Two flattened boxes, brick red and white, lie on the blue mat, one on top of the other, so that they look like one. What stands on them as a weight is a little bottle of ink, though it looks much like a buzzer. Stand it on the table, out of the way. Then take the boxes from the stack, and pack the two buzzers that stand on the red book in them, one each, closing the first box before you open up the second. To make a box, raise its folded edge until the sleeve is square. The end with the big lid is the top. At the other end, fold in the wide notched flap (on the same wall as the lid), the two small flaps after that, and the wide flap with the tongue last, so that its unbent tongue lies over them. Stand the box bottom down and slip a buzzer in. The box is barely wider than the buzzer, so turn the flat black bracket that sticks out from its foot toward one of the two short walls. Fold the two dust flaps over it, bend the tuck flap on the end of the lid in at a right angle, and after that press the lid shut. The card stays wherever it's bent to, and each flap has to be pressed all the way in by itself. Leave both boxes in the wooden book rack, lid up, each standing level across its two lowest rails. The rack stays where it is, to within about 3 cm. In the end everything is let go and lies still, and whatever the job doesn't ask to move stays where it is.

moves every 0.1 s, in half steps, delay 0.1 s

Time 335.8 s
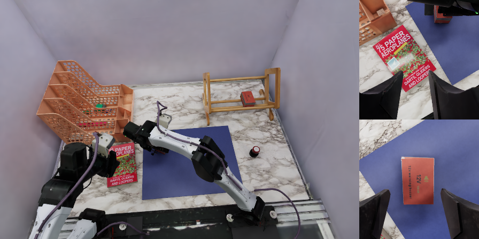C556 R474724365525577559592501460084 L433691329536559573590499456042

R512552508493496490500
R513550505493496490500
R514550506493496490500
R514550506493498490500
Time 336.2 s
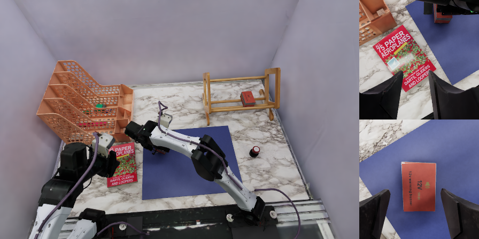C556 R474726367525577559592501460084 L433691329536559573590499456042

R514548509493500493500
R511546506493500493500
R511546500492498491500
R512546495492498488500
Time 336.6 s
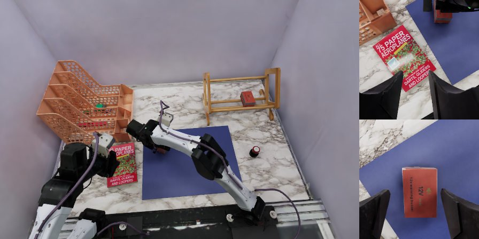C556 R474727369524576560591503459084 L433691329536559573590499456042

R510546490492496488500
R510546490492496488500
R510546490492496488500
R509542492492496488500
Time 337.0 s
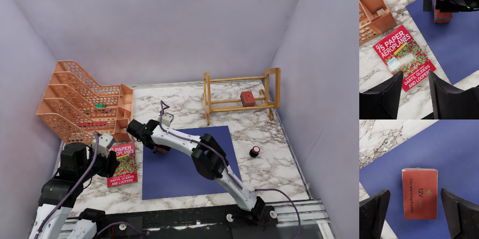C556 R475728369525576560591502459084 L433691329536559573590499456042

R507530493493498493500
R503514494
hold
R499494499
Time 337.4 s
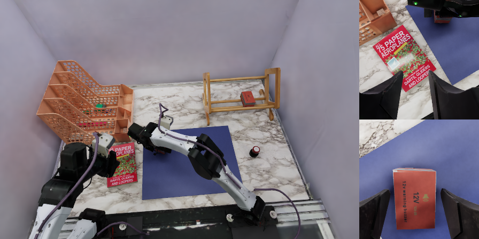C556 R476733369528577558592496460084 L433691329536559573590499456042

R499494499
R499494499
R499494499
R500494500
R500492500
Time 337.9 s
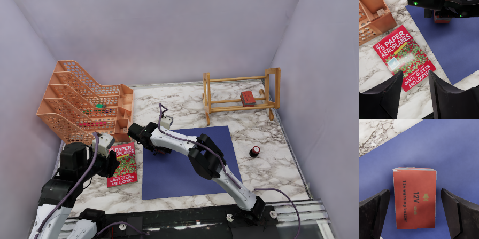C556 R476734368528577557592497460084 L433691329536559573590499456042

R500492500
R500492500
R500492500
R500492500
R500494500
R500494500
R500494500
R499494501
R499494501
R499488501501500501482
R497484503503500503482
R497484503503500503466
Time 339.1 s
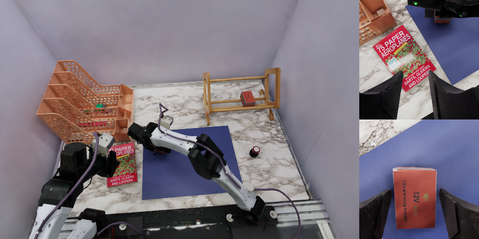C556 R476734368528577557592497461073 L433691329536559573590499456042

R496484504503500503477
R496484504503500503484
R496484504503500503490
R496484504503500503490
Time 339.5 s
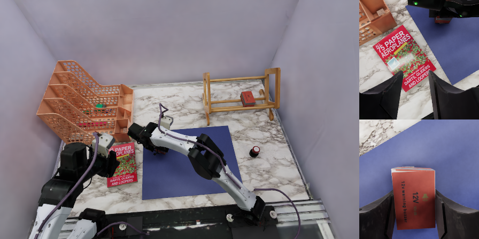C556 R476734368528577557592496461055 L433691329536559573590499456042

R496484504503500503490
R496484504
R496484504
R494486505
R494486505
R500442494504500504490
R509402481503500506490
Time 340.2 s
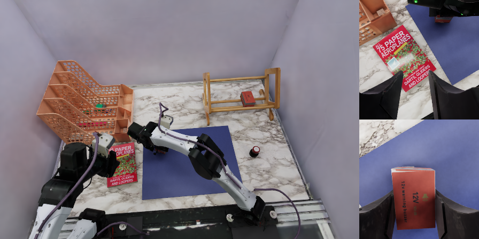C556 R476732368527577557592497461055 L433691329536559573590499456042

R538386476501498501490
R562390473497496497490
R586428484497490494490
R601476491495486491490
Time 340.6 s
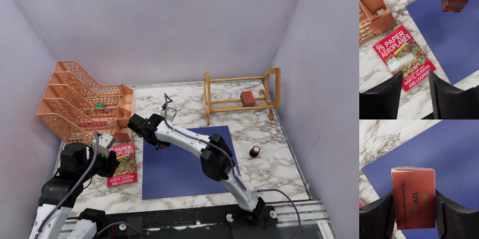C556 R480712367523577560592503461055 L433691329536559573590499456042

R597514505493484490490
R583526519495482494490
R569524521497478497490
R569524518499476499490
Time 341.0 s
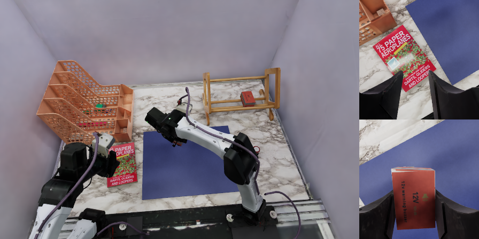C556 R497707366523577560594499465055 L433691329536559573590499456042

R549522515499478499490
R549518517500478500490
R550518519500478500490
R566526515499476499490
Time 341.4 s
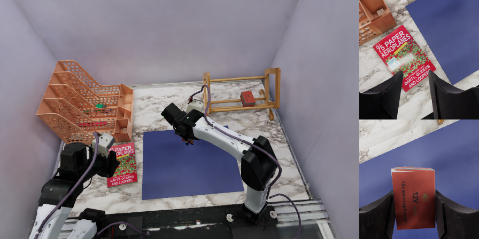C556 R509705368518577561596500472055 L433691329536559573590499456042

R552524515499480499490
R550518519499478499490
R550520519499476499490
R566526518497474497490
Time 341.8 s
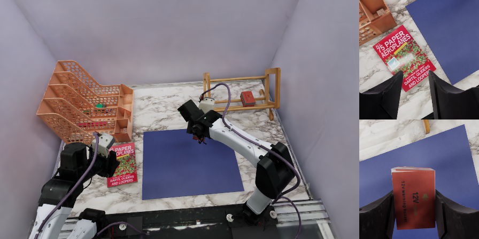C556 R520703369514577563598500478055 L433691329536559573590499456042

R555528515497480497490
R549520520499478499490
R544520527500474500490
R560526529497472500490
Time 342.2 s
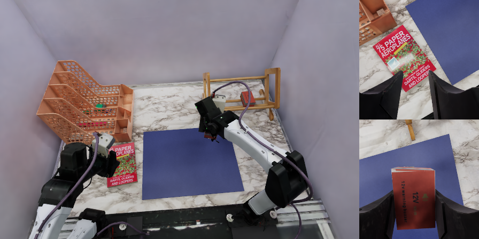C556 R532701371511577564599499484055 L433691329536559573590499456042

R550528527497478500490
R541522538499476499490
R532520549500474500490
R543520561500474500490
